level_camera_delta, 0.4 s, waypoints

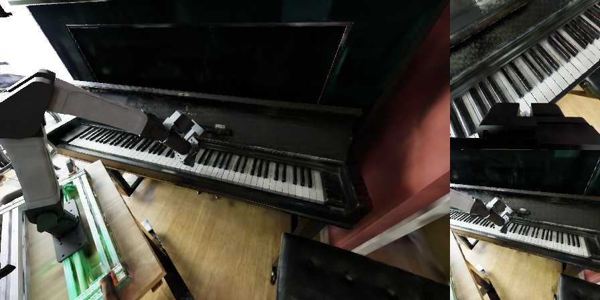R -162 512 448, 40 87 28, 59 -1 -81, 0. Camera 537, -3 69 72, 100 4 0

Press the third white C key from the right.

R503523502497500504500
